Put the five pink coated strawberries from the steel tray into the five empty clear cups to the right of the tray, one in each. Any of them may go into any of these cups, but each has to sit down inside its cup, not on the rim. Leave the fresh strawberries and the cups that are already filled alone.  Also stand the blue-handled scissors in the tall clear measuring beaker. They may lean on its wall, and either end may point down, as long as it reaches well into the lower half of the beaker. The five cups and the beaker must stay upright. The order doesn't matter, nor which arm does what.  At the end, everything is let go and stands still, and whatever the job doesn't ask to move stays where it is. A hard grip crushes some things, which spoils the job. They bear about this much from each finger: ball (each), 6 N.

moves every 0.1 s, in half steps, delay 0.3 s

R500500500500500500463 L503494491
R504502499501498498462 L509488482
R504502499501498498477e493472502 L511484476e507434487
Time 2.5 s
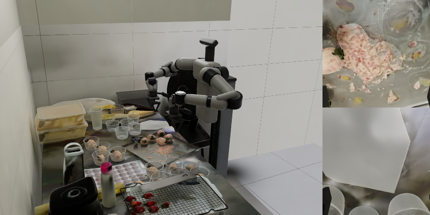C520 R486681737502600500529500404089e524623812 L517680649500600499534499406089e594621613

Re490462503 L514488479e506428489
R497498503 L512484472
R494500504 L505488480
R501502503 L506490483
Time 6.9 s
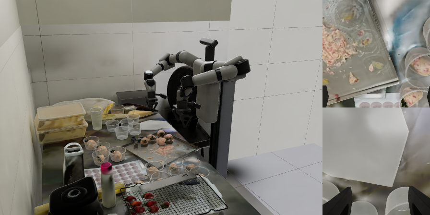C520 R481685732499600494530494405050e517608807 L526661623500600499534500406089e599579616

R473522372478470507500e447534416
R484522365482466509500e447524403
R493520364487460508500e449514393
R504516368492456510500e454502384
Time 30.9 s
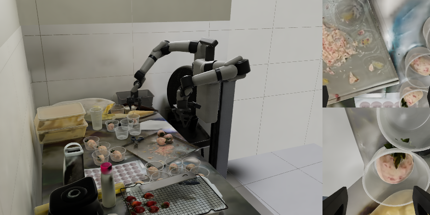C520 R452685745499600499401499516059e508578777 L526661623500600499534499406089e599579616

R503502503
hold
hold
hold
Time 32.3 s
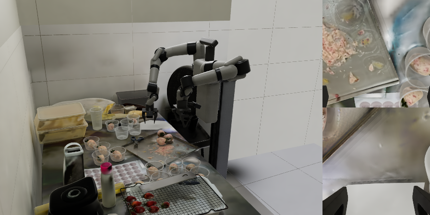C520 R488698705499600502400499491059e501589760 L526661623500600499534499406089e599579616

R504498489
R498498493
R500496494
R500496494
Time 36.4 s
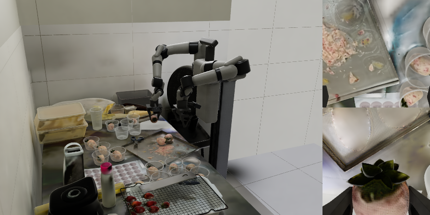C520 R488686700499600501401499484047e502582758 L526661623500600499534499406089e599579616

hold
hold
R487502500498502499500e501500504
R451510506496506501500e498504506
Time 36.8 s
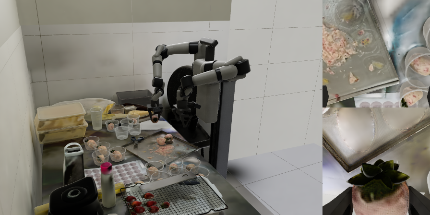C520 R489686700499600501401500483047e502582759 L526661623500600499534499406089e599579616

R399520522493514502500e497510509
R355526551495522502500e497516516
R340526579497522501500e495518520
R345524604501518503500e496520518
R359518622506514502500e496520518
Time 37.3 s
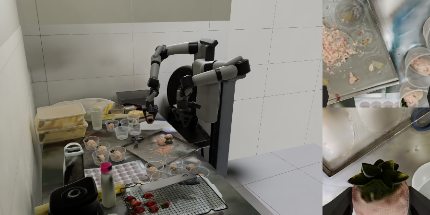C520 R473689702500600496401499489047e502584760 L526661623500600499534499406089e599579616

R383510626507512498500e497518516
R417508615507510498500e497514514
R451504578506506500500e499508508
R483504536e499504504
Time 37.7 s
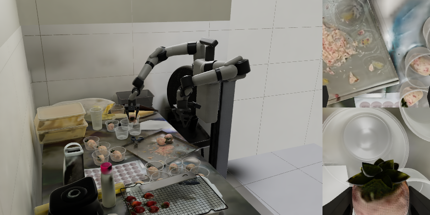C520 R444692723499600497400499498047e501587762 L526661623500600499534499406089e599579616

R498504512
R501502504
R500502506
R500502506
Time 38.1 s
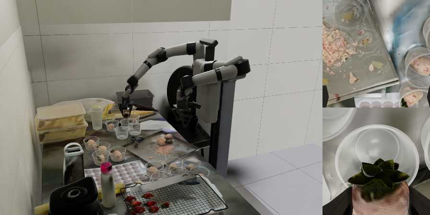C520 R437691733499600499400499502047e501588764 L526661623500600499534499406089e599579616

R498502506
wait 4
R501512498
R502522494
R503530491
R500528487
R494526492
R493526495
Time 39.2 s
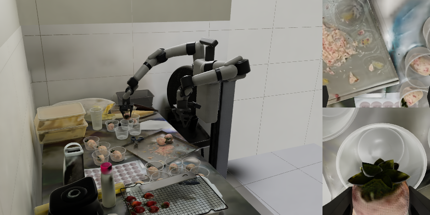C520 R439696733501600500400501502047e500591763 L526661623500600499534499406089e599579616

R493528495
R494516492
R494516492
R492520493
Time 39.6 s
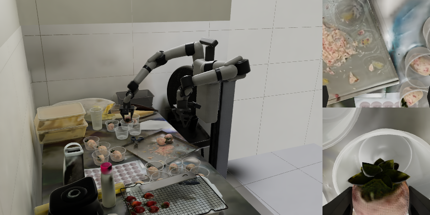C520 R439702734501600501400501501047e500595762 L526661623500600499534499406089e599579616

R491520495
R496520494
R493520491
R492516493
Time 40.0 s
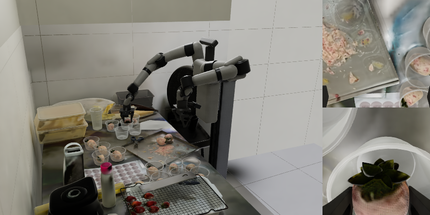C520 R440706733501600501400501501047e499598761 L526661623500600499534499406089e599579616

R494512494
R494504494499500502506
R498504495499500502506
R500504494
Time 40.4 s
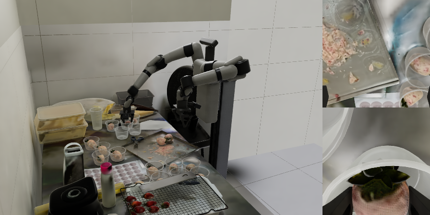C520 R439709733501600501400501501048e499601760 L526661623500600499534499406089e599579616

R498500495
R496498494
R496498494
R495482496
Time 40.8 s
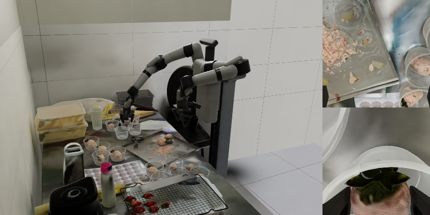C520 R439710733501600501400501501052e499601759 L526661623500600499534499406089e599579616

R496466501
R495442502
R493422508
R515418499502502501515
R539422486503502499515
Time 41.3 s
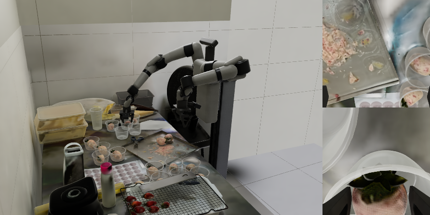C520 R438703730499600499400499500052e500595761 L526661623500600499534499406089e599579616

R529454485500500500509
R503480499
R495496515
R500500513
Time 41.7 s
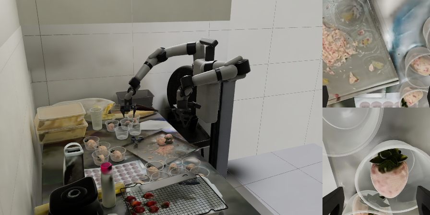C520 R443691726500600499400500499066e501588763 L526661623500600499534499406089e599579616

R501500509
R500500511
R499500508
R499500504
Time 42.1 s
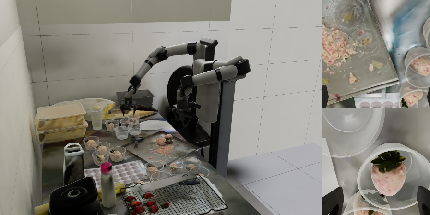C520 R443690728499600499400499500066e502586764 L526661623500600499534499406089e599579616

hold
hold
R501500498e501500498
R500502489499494502500e499502497
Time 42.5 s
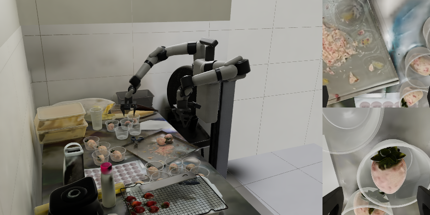C520 R443690728499600500400499500066e502586764 L526661623500600499534499406089e599579616

R498504476499484504500e499504496
R494504462495474507500e498506495
R502508446494466506500e496508492
R510510429493458508500e495510490
R515510416492452510500e496512488
R521506404490446509500e495512485
R530506396488440509500e495514485
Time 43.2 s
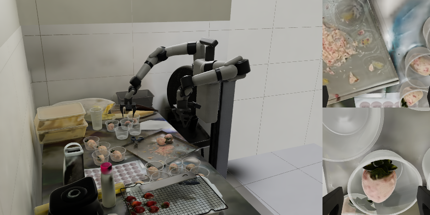C520 R441692722493600497402493479066e501587763 L526661623500600499534499406089e599579616

R542506392488436509500e495514483
R558506391488432509500e495516483
R572504387487426508500e495516483
R585502390487424506500e495518483
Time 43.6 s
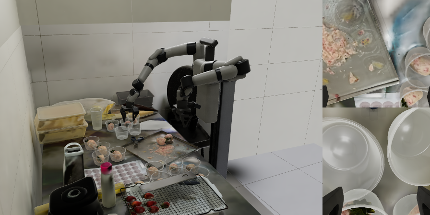C520 R447693701489598486423483438066e500590761 L526661623500600499534499406089e599579616

R597502400489422507500e496518482
R608502411490420505500e496518482
R616502424492420504500e496518482
R617502437494420504500e496518482
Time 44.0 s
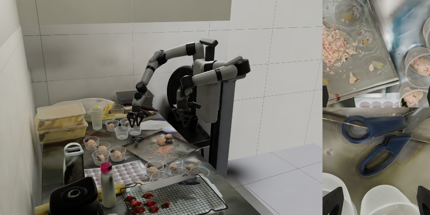C520 R463694682495597474468474409066e499593758 L526661623500600499534499406089e599579616

R618504453494418504500e496520482
R614504470496420505500e498518482
R605504484500424506500e498518482
R595504495502426507500e498518482
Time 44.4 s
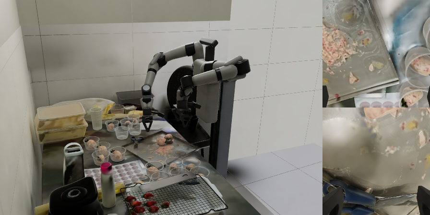C520 R483695672506596472517471406066e499596755 L526661623500600499534499406089e599579616

R582504501503428510500e498518482
R570506512505432510500e500516483
R556506516505438510500e500516483
R541504517506442513500e499514485
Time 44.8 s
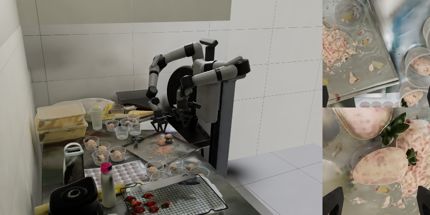C520 R502697673514597481565476427066e498599752 L526661623500600499534499406089e599579616

R528504516506448513500e501514485
R521502512506454513500e501514485
R513500511506460513500e500512487
R507498509506464513500e500510489
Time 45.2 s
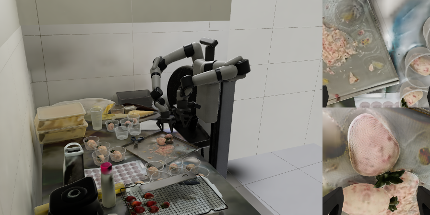C520 R510699678511599492590487459066e498602750 L526661623500600499534499406089e599579616

R502498505504470512500e501508490
R502498501503476510500e501506492
R501496498502484507500e500506494
R502496494499490504500e499504496
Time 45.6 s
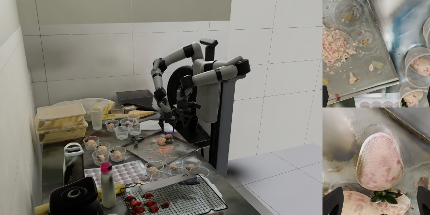C520 R510699682502600500599498484066e498604748 L526661623500600499534499406089e599579616

R503496492499494502500e501502498
R502496494
R500498494
R500498494
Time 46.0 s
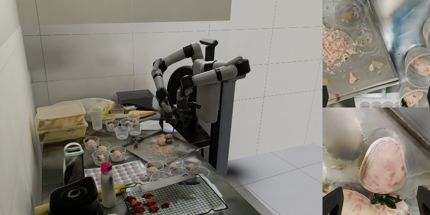C520 R510699683500600501599500490066e498604747 L526661623500600499534499406089e599579616

R502498494
R500498494
R499498496
hold
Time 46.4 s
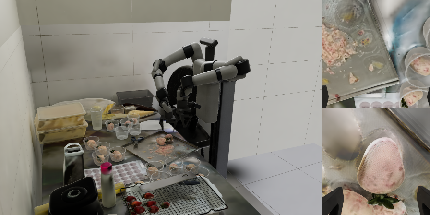C520 R511699682500600501599500490066e498605747 L526661623500600499534499406089e599579616

hold
hold
R499512497
R500524494
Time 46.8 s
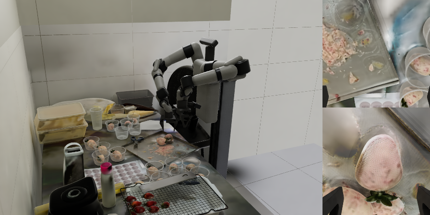C520 R511699681501600501600500490066e498605746 L526661623500600499534499406089e599579616

R503530492500498500500
R502526494
R505526498
R504528501
R503528503
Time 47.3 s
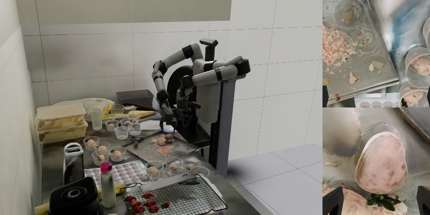C520 R511703679499600500600501492066e499609745 L526661623500600499534499406089e599579616

R503528503
R506530502
R506524502501500498494
R506518502501500498494
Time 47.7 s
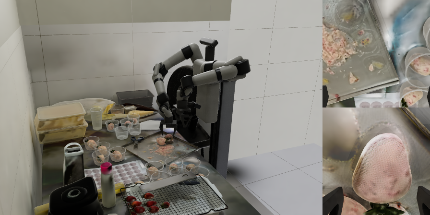C520 R510707679499600500600501492066e499612744 L526661623500600499534499406089e599579616

R504510501499500497489
R503506503499500497493
R502504505
R502504505
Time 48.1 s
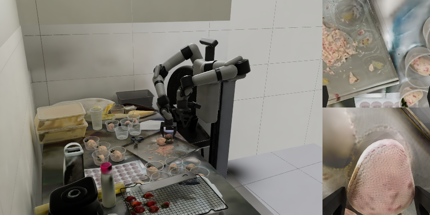C520 R511711679499600499600501492057e500614744 L526661623500600499534499406089e599579616

R503504503
R503504503
R503488503
R503474503
R501452504
R493434502
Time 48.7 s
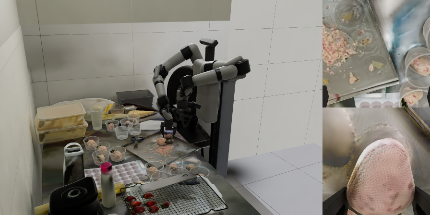C520 R511711679500600499600500492056e499613744 L526661623500600499534499406089e599579616

R464424517
R436418524
R450450523
R475482510
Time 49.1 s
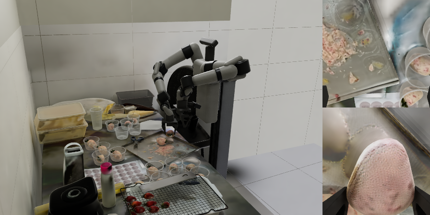C520 R512700680502600500600498493056e499607746 L526661623500600499534499406089e599579616

hold
R503496499
R503496499
R503496499
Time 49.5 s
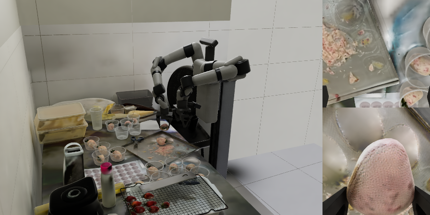C520 R504693683500600500600500491056e498601750 L526661623500600499534499406089e599579616

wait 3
R484500503502506501500e500498500
R444502510502522501500e499498510
R389506527501544503500e496500522
R344504551501560503500e496500535
R328508584502570501500e496500541
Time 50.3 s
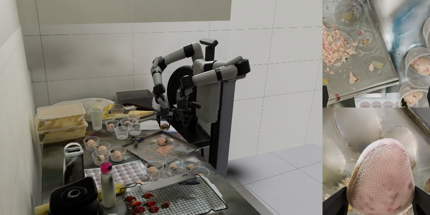C520 R499693684500600500599500484056e498601752 L526661623500600499534499406089e599579616

R334506603500574500500e498500542
R356502606500568500500e499500538
R388500594500554500500e498500529
R435500564498534499500e500500519
